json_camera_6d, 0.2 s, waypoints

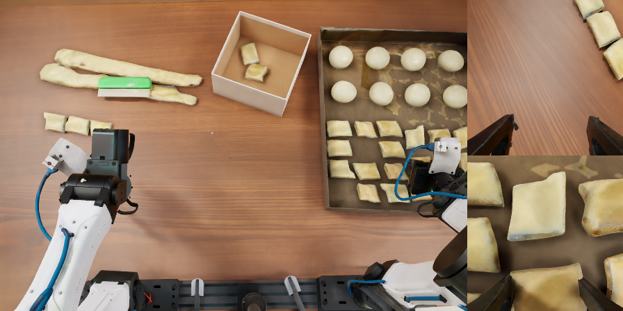R 443 19 933, 2 -44 90, 100 3 -1, 44. L -302 41 819, -55 -7 83, 51 -82 27, 52. Camera 919, -1 -29 -96
{"right": {"position": [0.443, 0.019, 0.933], "rotation": [0.025, -0.897, -0.441, 0.999, 0.032, -0.010], "gripper": 0.044}, "left": {"position": [-0.302, 0.041, 0.819], "rotation": [-0.661, -0.573, -0.485, 0.512, -0.817, 0.266], "gripper": 0.052}}

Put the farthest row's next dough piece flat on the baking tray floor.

{"right": {"position": [0.445, 0.015, 0.936], "rotation": [0.016, -0.895, -0.445, 1.000, 0.023, -0.012], "gripper": 0.042}, "left": {"position": [-0.302, 0.041, 0.819], "rotation": [-0.661, -0.573, -0.485, 0.513, -0.816, 0.266], "gripper": 0.053}}
